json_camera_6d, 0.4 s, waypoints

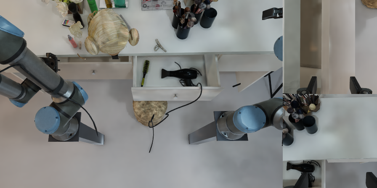R 537 -310 819, 3 -17 98, 100 0 -3, 88. L -527 -182 1283, 19 -10 98, 1 99 10, 55. Camera 1117, -1 -30 -95
{"right": {"position": [0.537, -0.310, 0.819], "rotation": [-0.002, -0.985, -0.170, 0.999, 0.003, -0.033], "gripper": 0.088}, "left": {"position": [-0.527, -0.182, 1.283], "rotation": [0.981, 0.012, -0.191, 0.008, 0.995, 0.100], "gripper": 0.055}}

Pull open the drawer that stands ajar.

{"right": {"position": [0.537, -0.310, 0.819], "rotation": [-0.002, -0.985, -0.170, 0.999, 0.003, -0.033], "gripper": 0.088}, "left": {"position": [-0.526, -0.161, 1.288], "rotation": [0.979, 0.006, -0.202, 0.011, 0.997, 0.082], "gripper": 0.055}}
